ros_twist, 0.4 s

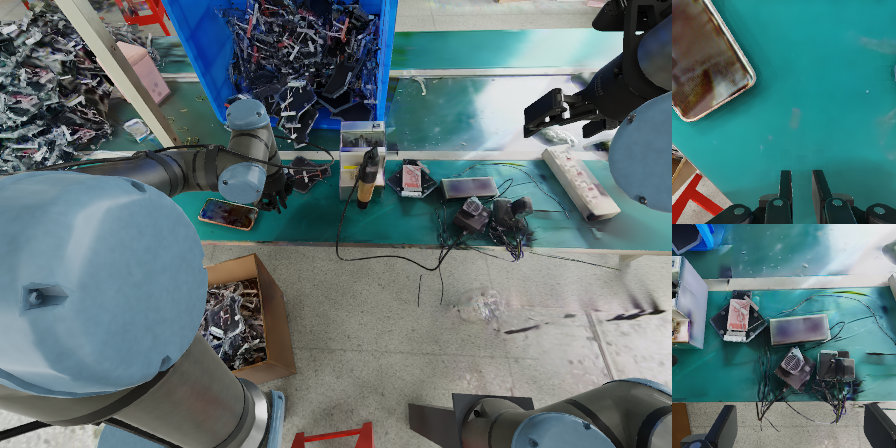R 450 -326 387, 40 1 -92, 0 -100 -1, 88. L 511 198 57, 0 0 -100, 76 -65 0, 17. Camera 71 -4 738, 49 6 -87, 5 -100 -4

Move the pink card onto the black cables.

right_twist: {linear: {x: 0.254, y: 0.158, z: -0.274}, angular: {x: 0.01, y: 0.34, z: -0.07}}
right_gripper: {position: 0.088}
left_twist: {linear: {x: 0.000, y: 0.000, z: 0.000}, angular: {x: 0.00, y: 0.00, z: 0.00}}
left_gripper: {position: 0.018}
